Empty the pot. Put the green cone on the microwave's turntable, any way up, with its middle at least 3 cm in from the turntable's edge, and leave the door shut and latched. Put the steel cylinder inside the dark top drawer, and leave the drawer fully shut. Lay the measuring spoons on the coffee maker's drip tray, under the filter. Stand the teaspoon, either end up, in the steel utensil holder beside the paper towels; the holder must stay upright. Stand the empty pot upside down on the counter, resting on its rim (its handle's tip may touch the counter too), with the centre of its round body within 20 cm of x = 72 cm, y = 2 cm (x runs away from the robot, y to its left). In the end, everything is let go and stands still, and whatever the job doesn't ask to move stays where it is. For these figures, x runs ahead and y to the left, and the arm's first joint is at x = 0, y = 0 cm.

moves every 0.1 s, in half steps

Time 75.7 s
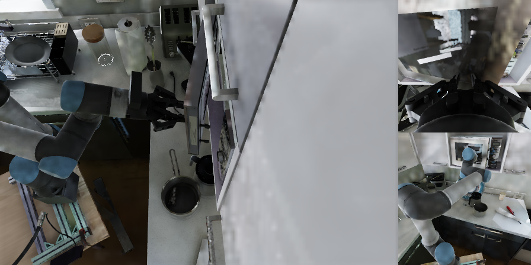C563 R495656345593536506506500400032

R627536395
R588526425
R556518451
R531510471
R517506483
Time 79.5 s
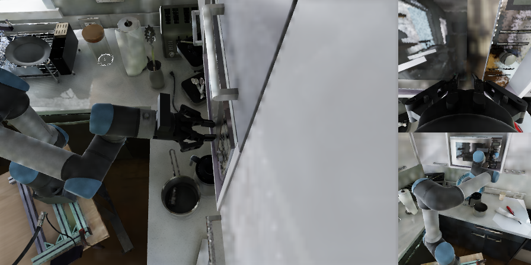C563 R511659334594535505506500400032

hold
R498500499
R496500500
R494500500
R494500500
R476484495
R456468491
R434446483
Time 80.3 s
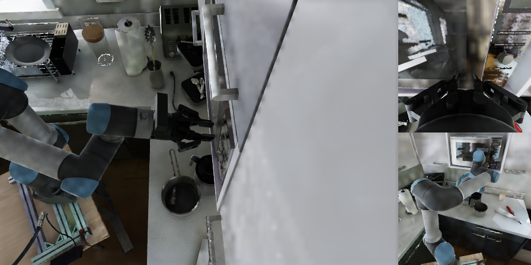C563 R508658334594535505506500400032

R416432473
R430442477
R449458482
R468474489
R483486495
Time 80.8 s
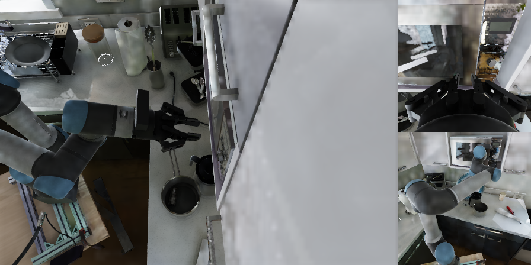C563 R499650330594535505506500400032

R492494499
hold
R504502501
R506504502
R506504502
R506504502
R506504502
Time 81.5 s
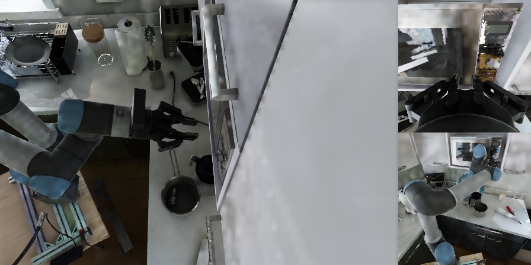C563 R498650330594535505506500400032

R504504500
hold
hold
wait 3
R503516486499500502500
R510570448504502512500
